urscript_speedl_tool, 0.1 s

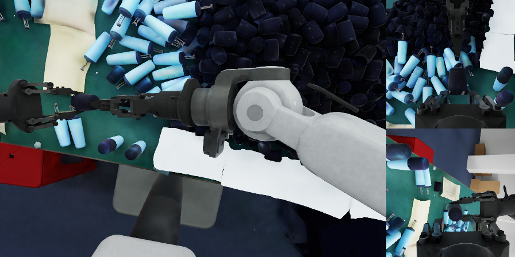R -167 473 -5, -91 41 2, -41 -91 -8, 53. L -234 508 -3, 59 81 7, 1 8 -100, 36. Camera 721, 1 99 -12, 100 -1 0

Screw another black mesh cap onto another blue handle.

speedl(in_tool([0.018, -0.009, 0.093, 0.00, 0.00, 0.00]), a=5) # right
rq_move(103) # right
speedl(in_tool([0.000, 0.000, 0.000, 0.00, 0.00, 0.00]), a=5) # left
rq_move(255) # left
